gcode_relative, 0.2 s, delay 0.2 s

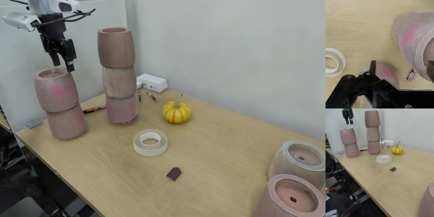R 423 293 304, 3 1 -100, 1 100 1, 76. Camera 76 -368 556, 69 50 -52, 59 -81 0

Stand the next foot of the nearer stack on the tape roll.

G91 G1 X-1.1 Y3.4 Z-9.9 A0.0 B0.2 C0.1 S75.7
